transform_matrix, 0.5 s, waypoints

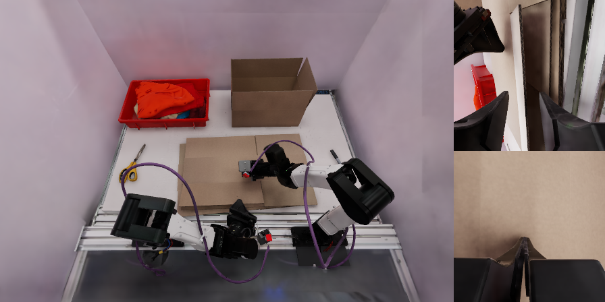R 266 -38 36, 23 81 -55, 90 4 43, 0. L 103 -8 53, 79 -45 -42, -46 1 -89, 40. Camera -122 25 855, 51 2 -86, 0 -100 -2
right matrix: -0.365 0.902 0.229 0.266 0.592 0.035 0.805 -0.038 0.718 0.430 -0.547 0.036; gripper: 0.000
left matrix: -0.403 -0.464 0.789 0.103 -0.893 0.011 -0.450 -0.008 0.200 -0.886 -0.419 0.053; gripper: 0.040

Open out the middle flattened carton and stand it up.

right matrix: -0.347 0.913 0.215 0.260 0.606 0.043 0.794 -0.041 0.716 0.406 -0.568 0.028
left matrix: -0.450 -0.460 0.765 0.130 -0.863 0.002 -0.506 -0.030 0.232 -0.888 -0.398 0.067; gripper: 0.039
